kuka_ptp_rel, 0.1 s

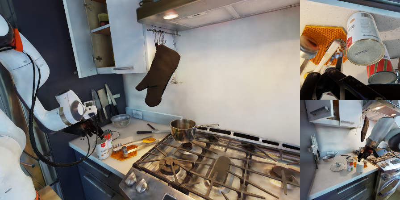R joints -22 -10 50 -161 -22 180 40, 413 222 147, 41 8 -91, -20 98 0, 88. Camera -4 -560 562, 75 61 -25, 61 -78 -8

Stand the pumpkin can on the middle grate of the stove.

PTP_REL {A1 -11.02, A2 0.66, A3 10.05, A4 0.80, A5 -3.73, A6 1.19, A7 3.03}
